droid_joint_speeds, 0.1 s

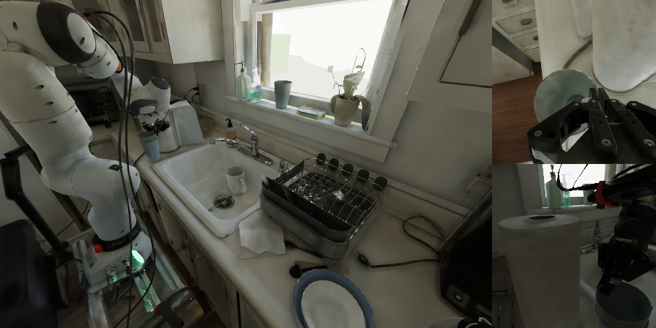R joints 34 -7 15 -142 59 149 106, 328 440 149, -3 59 -81, 97 -19 -18, 5. Camera 6 -600 576, 58 61 -54, 72 -69 -1

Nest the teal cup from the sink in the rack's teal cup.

[-0.01, 0.01, 0.01, 0.01, 0.00, 0.00, 0.01, 1.00]
